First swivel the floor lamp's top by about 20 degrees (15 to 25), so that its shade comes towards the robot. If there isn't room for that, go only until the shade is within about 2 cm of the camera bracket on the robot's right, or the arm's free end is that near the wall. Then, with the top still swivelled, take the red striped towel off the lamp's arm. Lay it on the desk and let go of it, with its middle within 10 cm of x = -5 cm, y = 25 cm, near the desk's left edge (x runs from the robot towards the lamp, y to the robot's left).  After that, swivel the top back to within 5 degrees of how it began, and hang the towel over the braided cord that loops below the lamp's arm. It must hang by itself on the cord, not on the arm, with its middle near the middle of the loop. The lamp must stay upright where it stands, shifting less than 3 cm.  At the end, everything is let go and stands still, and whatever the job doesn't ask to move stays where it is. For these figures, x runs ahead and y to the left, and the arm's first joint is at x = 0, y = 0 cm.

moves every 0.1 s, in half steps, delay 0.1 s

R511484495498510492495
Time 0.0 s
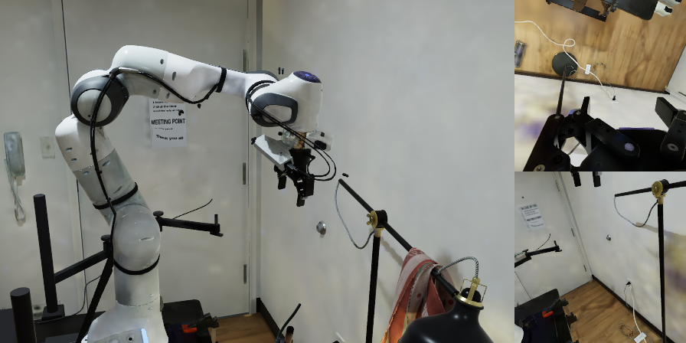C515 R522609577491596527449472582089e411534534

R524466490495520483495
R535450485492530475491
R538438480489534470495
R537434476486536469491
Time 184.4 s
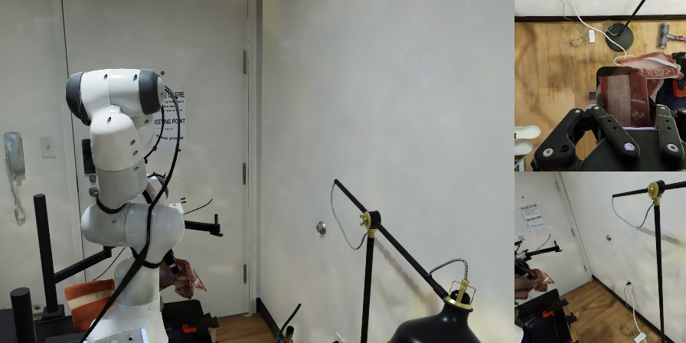C515 R436681615539592500523490403055e420532539

R490528503496496514490
R491522505497496511490
R492516507499498509490
R492510507500498508490
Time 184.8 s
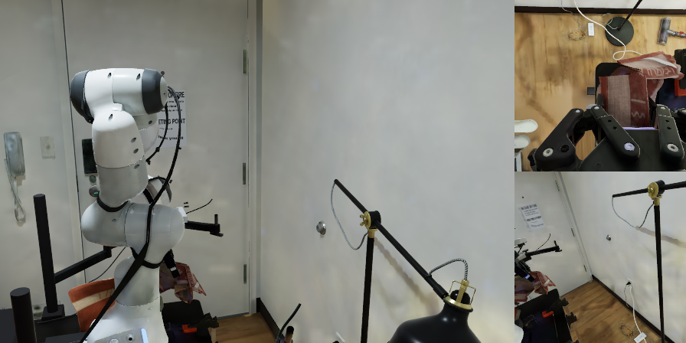C515 R435684615536593498525488404055e421532542

R492508507502500508490
R492508507502500508490
R492506507502500508490
R493506504
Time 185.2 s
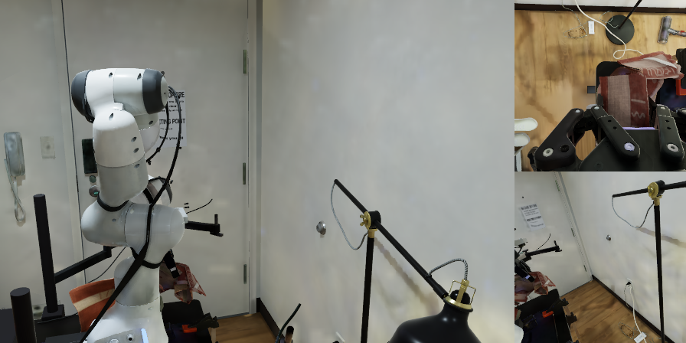C515 R435684615534594498526488404055e421532543

R494506502
R496504501
R496502499
hold
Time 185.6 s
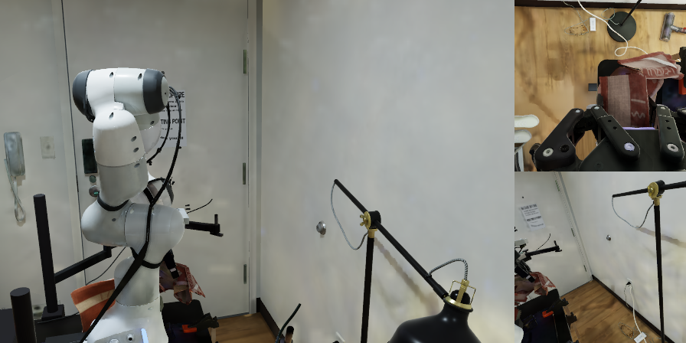C515 R435685616532595498526489404055e421532544

hold
hold
hold
hold
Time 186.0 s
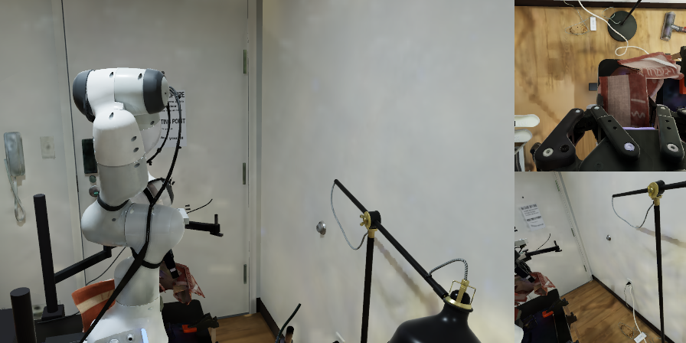C515 R434685616532595498526489404055e421532544

hold
R499506498499500502490
R499512496499498504490
R499512496
R499516496497498505490
R499520498498496507490
R498516501498498507490
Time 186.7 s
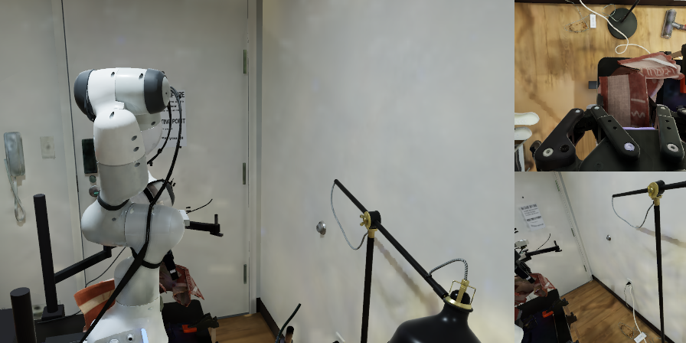C515 R434686615530595498526489404055e422532545

R498512501499498504514
R499508502499498502512
R497504505501498502512
R502504501500500500505
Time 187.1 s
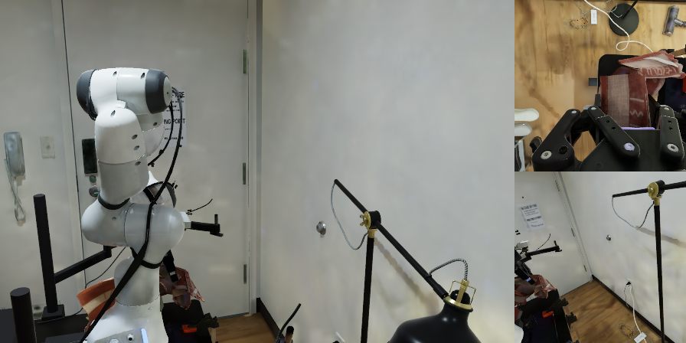C515 R434688615528596498528490404064e422532547

R506502498
R508500498
R508500498
R506498500
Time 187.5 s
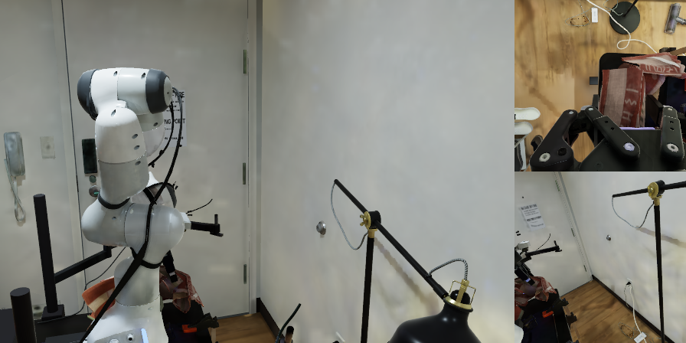C515 R433688615527596498527490404067e422532548

R506498500
R504498501
R504498501
R504498501499498498518
R504498501499498498518
R504498501499498498515
R504498499499500498505
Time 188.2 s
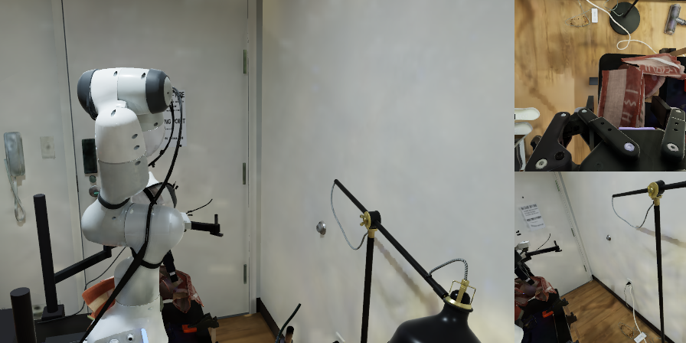C515 R434688615527596498528490404082e422532548

hold
hold
hold
hold
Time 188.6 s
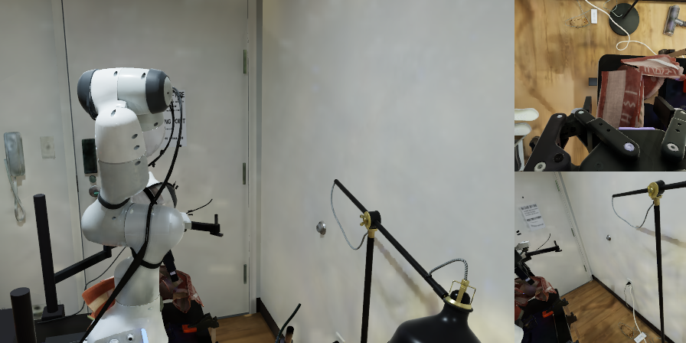C515 R434688615528596497528489405085e422532548

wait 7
R492476502
R486454502
R478434505
R472420504
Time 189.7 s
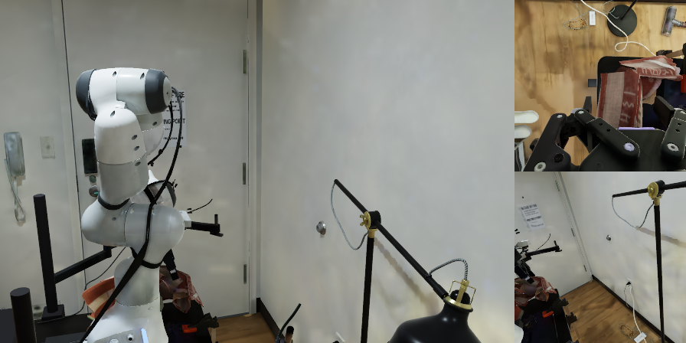C515 R434686616529596496526489404085e422532545

R469408507499496509500
R468404512498494513500
R468394524496494526500
R465386536492494536500
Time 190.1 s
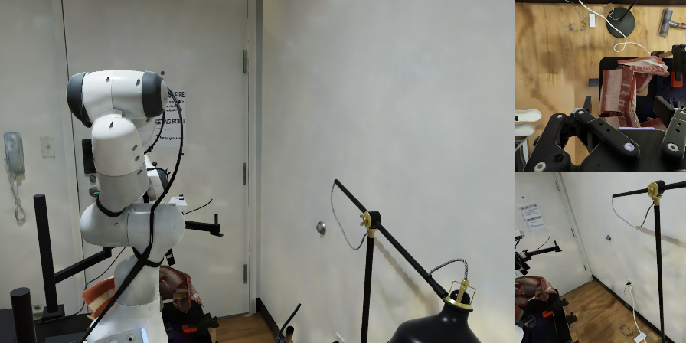C515 R432673618528596496525488404085e423533531

R463382545490494543500
R461380552489494545500
R466418538492494534500
R469454522492494523500
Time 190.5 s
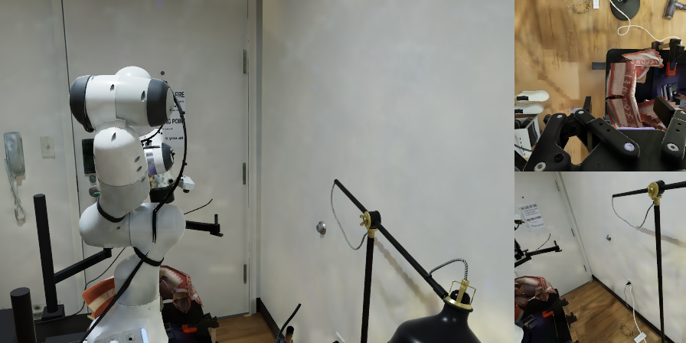C515 R430656624513599493526489404085e427535523

R473486506494492514500
R473500500495492512500
R475504499497494511500
R475504501497494511500
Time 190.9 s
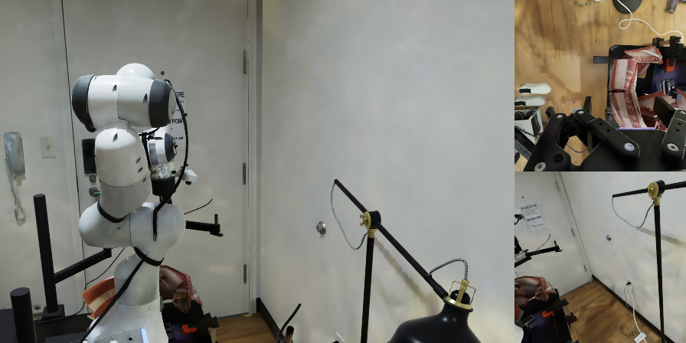C515 R429652626509599492528489405085e428535522

R482504501497496509500
R488504502497498505500
R495502504
hold
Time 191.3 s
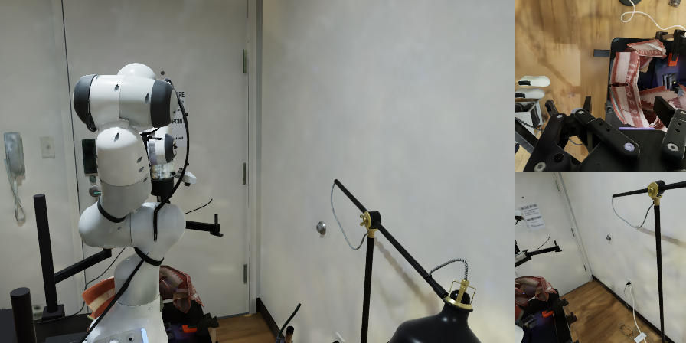C515 R426652626505599491530489405085e429535523

hold
hold
hold
hold
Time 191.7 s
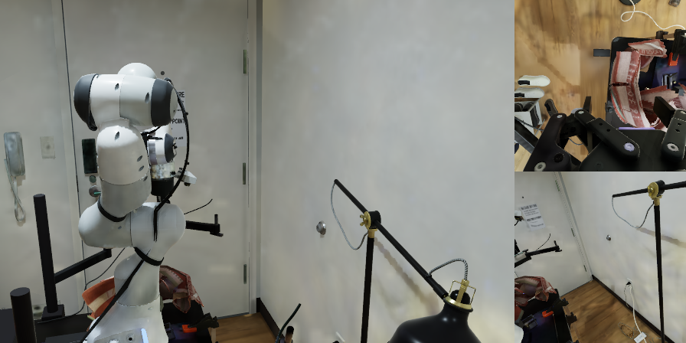C515 R426653627505599490530489405085e429535524

hold
R501500498503540497500
R501500498504582493500
R504500499507616488500
R506500498506632486500
R506500498507640483500
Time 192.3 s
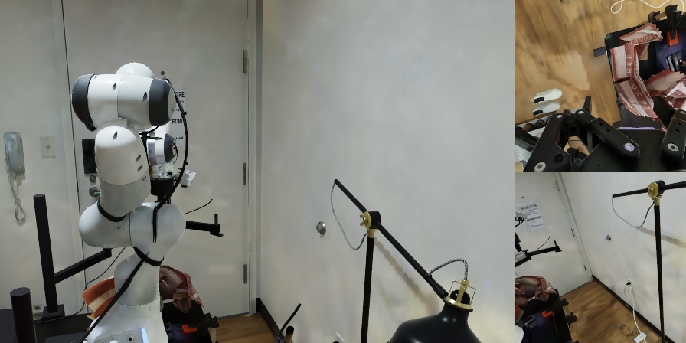C515 R425652626503599490493490401085e427535524

R506502500507642483500
R508502500507644481500
R508502500507644481500
R509504501507646481500
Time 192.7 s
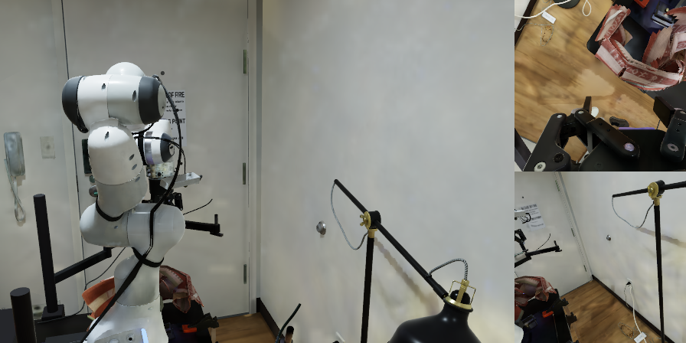C515 R425652626502599490430494428085e422534524

R509504501507646481500
R511502501507646481500
R511502501507644481500
R504508493503618491500
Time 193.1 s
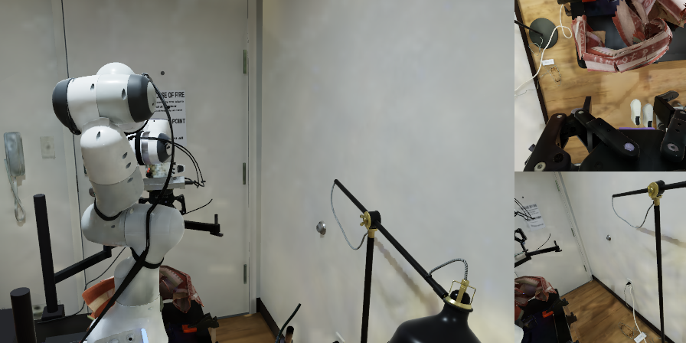C515 R425652626502599490400501492085e417535524

R497514482502592499500e461508489
R491518471502572506500e466510479
R491524463500562506500
R490526455500560506500
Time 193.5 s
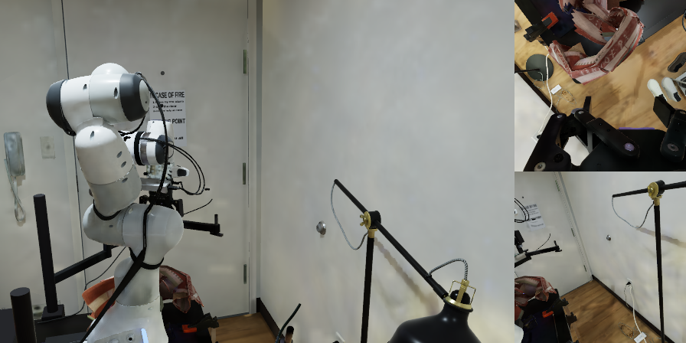C515 R422653626495599490407499537085e414535525

R492524452502558506500
R494522454503554503500
R498520459503548503500
R503518463504542501500
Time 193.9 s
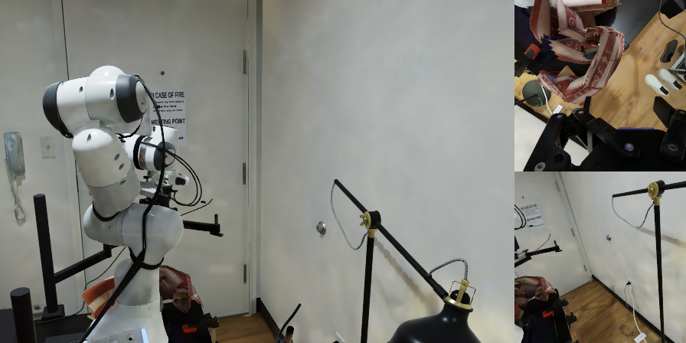C515 R418656621485598491419493559085e413536522

R511516474505532496500
R512516478505530496500
R513516479505530496500
R511518480505530496500
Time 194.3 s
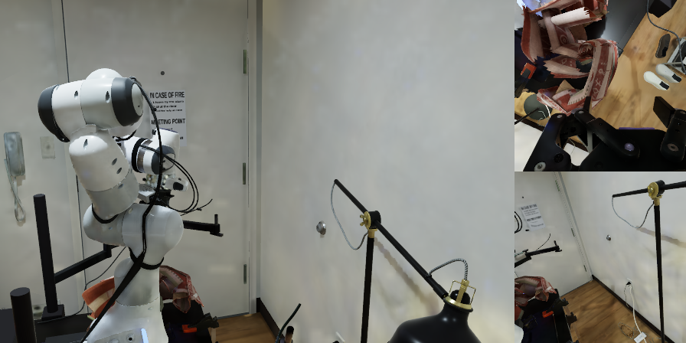C515 R416657618480598492428491569085e412537518

R512518478505530496500
R513518479505528496500
R516514485505522494500
R519512488506516492500
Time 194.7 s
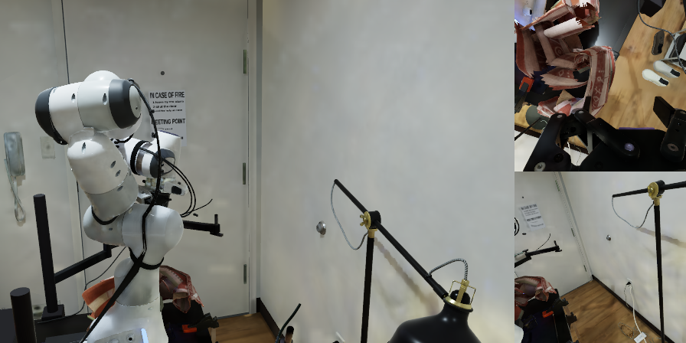C515 R414658616477597494435489576085e411538516

R520512492506512492500
R521512494506512492500
R521512494504510493500e478510482
R519510492504508493500
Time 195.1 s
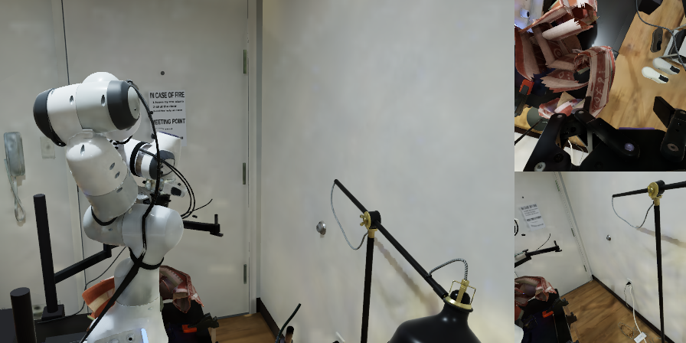C515 R415659616477597496438489578085e410538515

R513506494503506495500
R508502498
hold
hold
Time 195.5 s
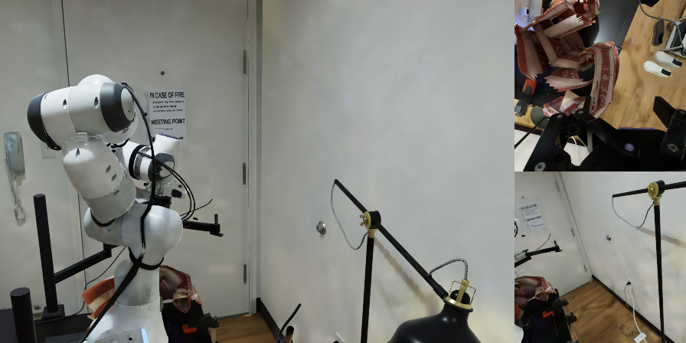C515 R417660615480598498440489580085e408539513

hold
hold
hold
R506508494500502513483
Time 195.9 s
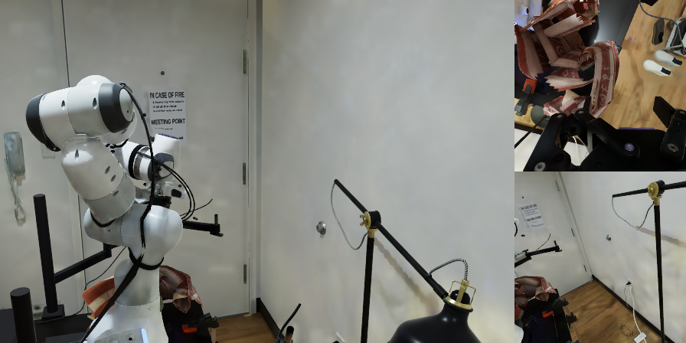C515 R417660615480598498440489580085e408540512

R515516487504504526483
R521526481505506538472
R525532480507504544482
R516538485504502534483
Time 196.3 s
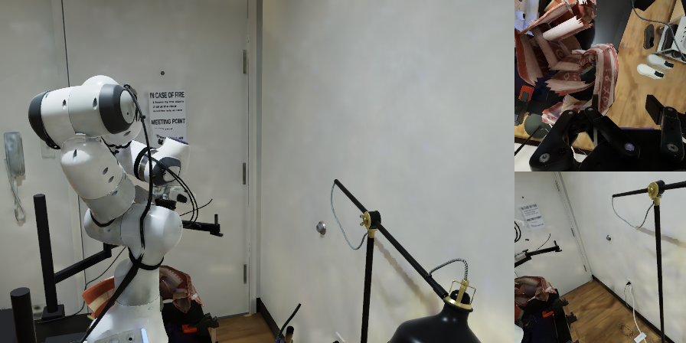C515 R419661613470595501445482582064e409539513

R508540491503500524490
R499540496502498514500
R495534497500496508500
R491530499500494506500
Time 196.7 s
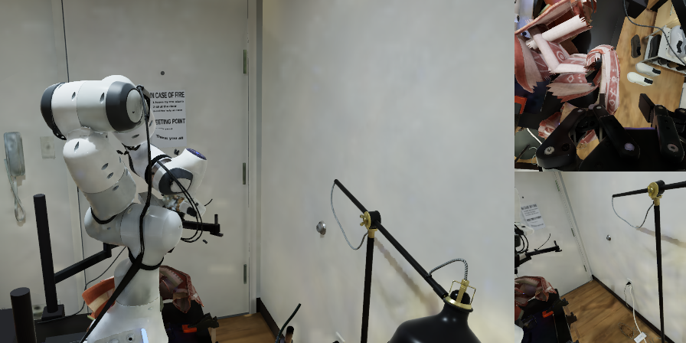C515 R420666611459591504450474583051e412537518

R490526501501494504500e512488538
R488526502501494504500e511488536
R485526500501494502500
R489524499501494502500
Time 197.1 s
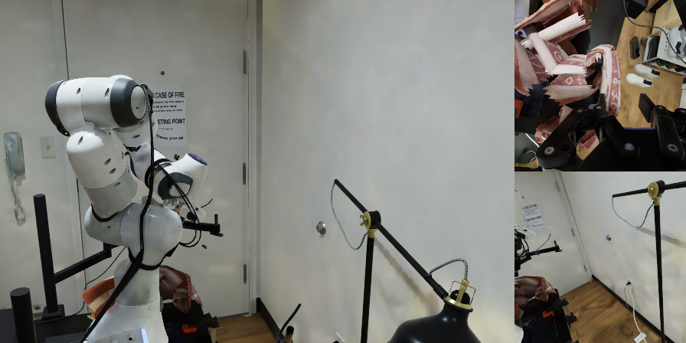C515 R419669611458591504451473583051e413536521

R494518500501494502500
R494512500501494502500
R496510499501494502500
R494508502501494502500
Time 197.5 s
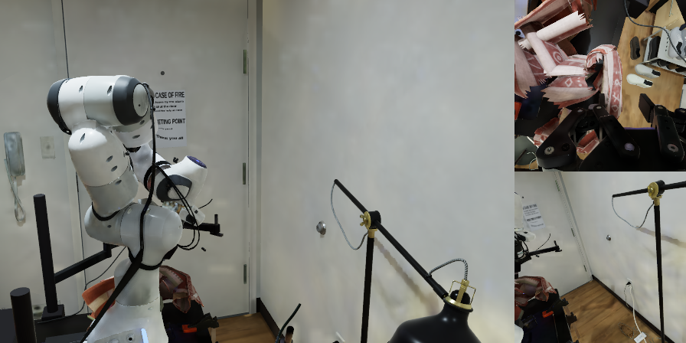C515 R419671611458590504451473583051e414535523

R494506502501494502500
R496506501
R496504501
R497500503
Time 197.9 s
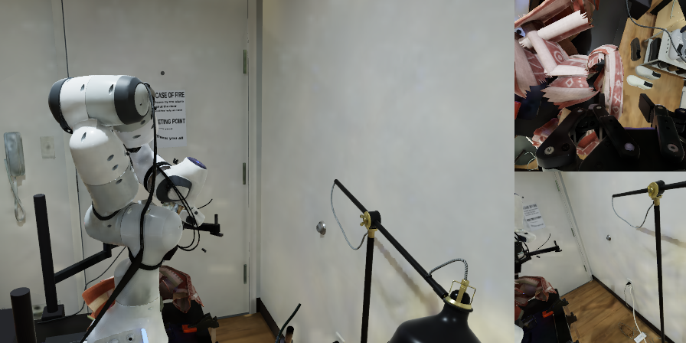C515 R419672611457590503449473582051e414535524

R497498505
R499496504
R501496504
R501496504
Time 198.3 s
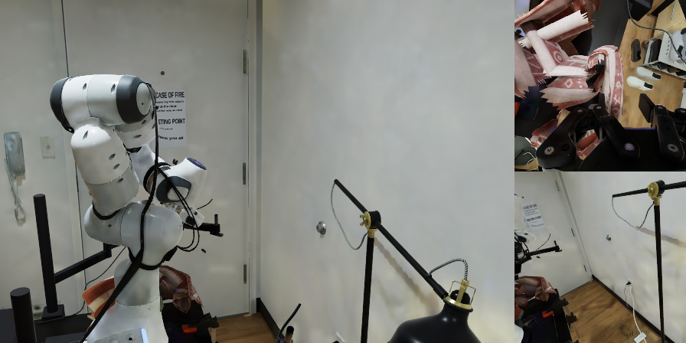C515 R418672611457590503449473582051e415535525

hold
hold
hold
hold
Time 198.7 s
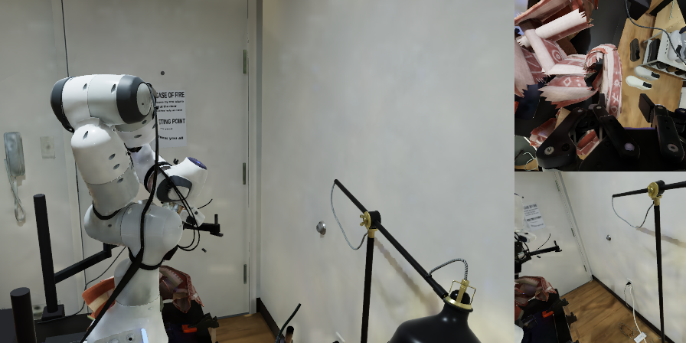C515 R418672611457590503449473582051e415534525

hold
R494512495
R492524494
R486536496
R486544494
R491538492
R490538488
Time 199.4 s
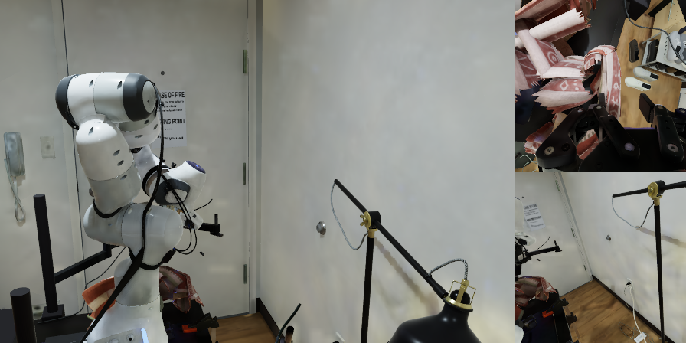C515 R416674613456590504450471582051e417534529

R488546481
R488544483
R495532489
R496526493
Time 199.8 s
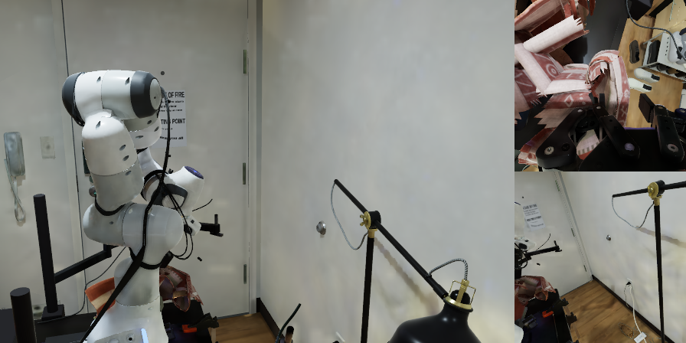C515 R414679612455589503450472582051e419533534

R496522495
R494522495
R493524496e494498529
R492524494e492498530
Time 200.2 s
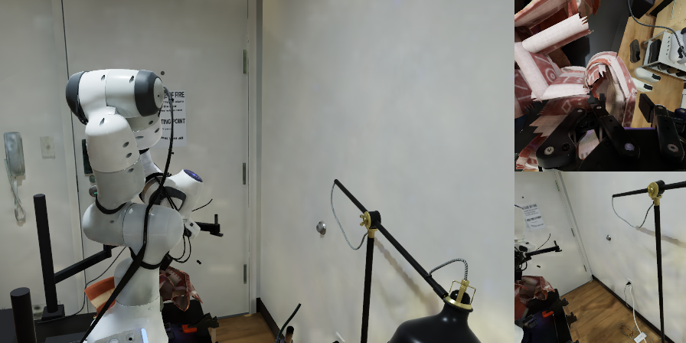C515 R414681612456590504450472582051e420532537

R492524488497498497460
R494528481495498497460
R494528475493498498460
R495532470493498498463
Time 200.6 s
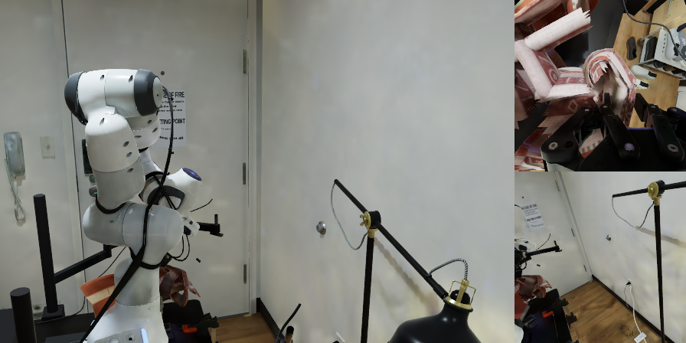C515 R414680615456590506450470581035e419532537

R496530468493498498469e498498521
R496530468493496498469
R496530468493496498469
R496530468493496498490
R496530468493496498490
R496530468493496498490
R496530468493496498490
R496530468493496498490
R496530468493496498490
R496530468493496498490
R496530468493496498490
R496530468493496498490
R496530468493496498490
R496530468493496498490
R496530468493496498490
R496530468493496498490
R496530468493496498490
R496530468493496498490
R496530468493496498490
R496530468493496498490
R500500500500500500490
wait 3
R510490505501500498490
R517480509505500494490
R527470515505500490490
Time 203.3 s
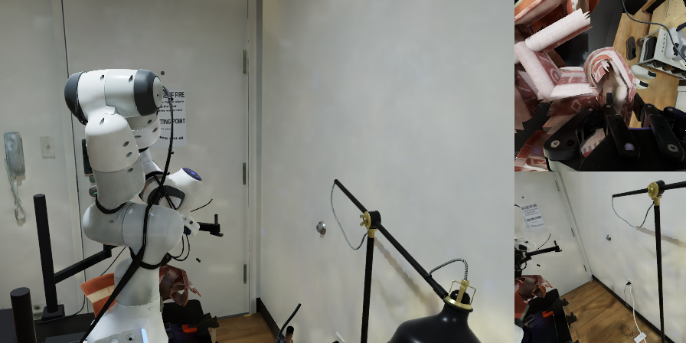C515 R414680615456590507451470581031e419533537

R537462520509500487490
R550456520512502484490
R559456515514504483471
R566460509513504481471
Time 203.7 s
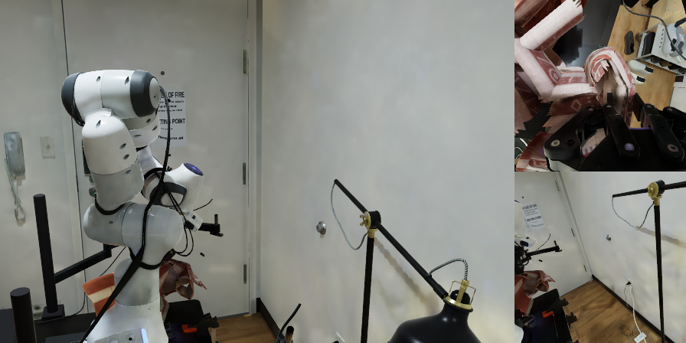C515 R418676619459591511449468579030e418533534

R571464506513504481471
R573476501514502483490
R574488496514500485490e473508473
R560496490511498488490e475506480
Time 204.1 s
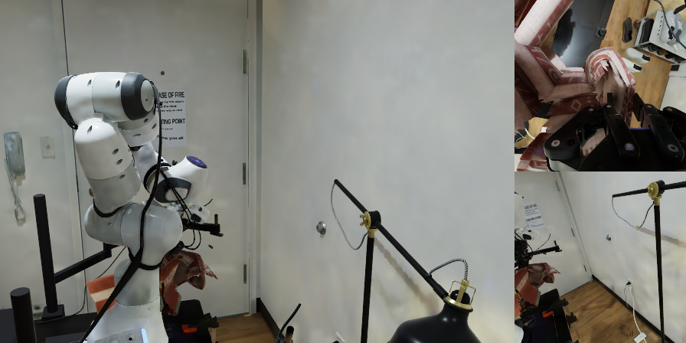C515 R425672622464592517448465578030e416534530

R554506484508498493490
R543514485508496498490
R540518486507496502490
R532516488
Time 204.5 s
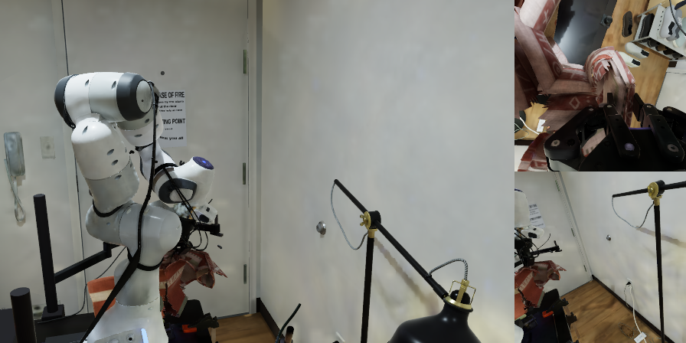C515 R432672622465591520446462575029e415534530

R528518489
R525516492502498501490
R524514495503498503490
R526514496
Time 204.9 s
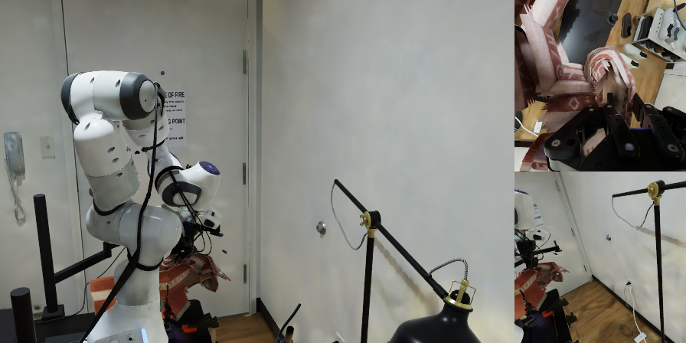C515 R434674620463591521445461574029e417533533

R527516498504498505490
R523512499
R519508500
R513504502
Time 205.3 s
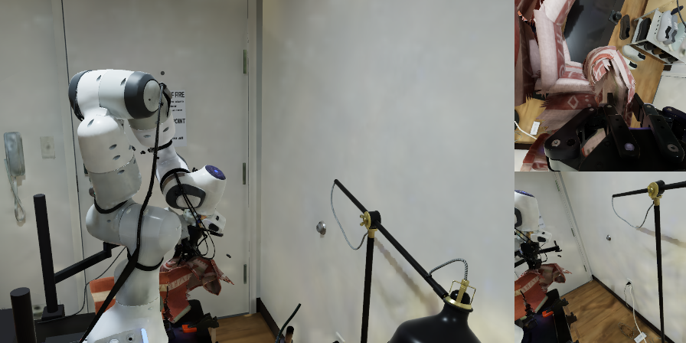C515 R436676620461589522445459573029e420533536

R509500501
R509498501
R506498500
R504498499
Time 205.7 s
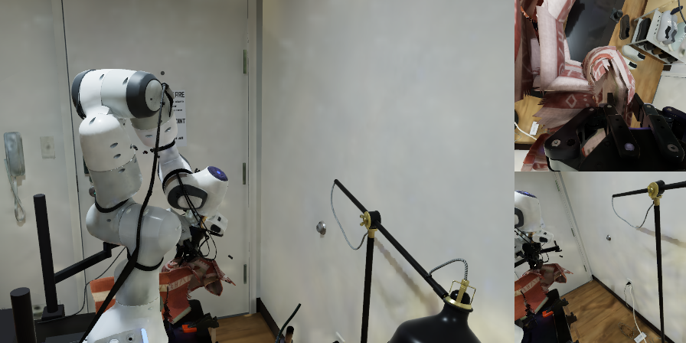C515 R438677620461589522445458573029e420532537

hold
hold
R496498499
R496498499
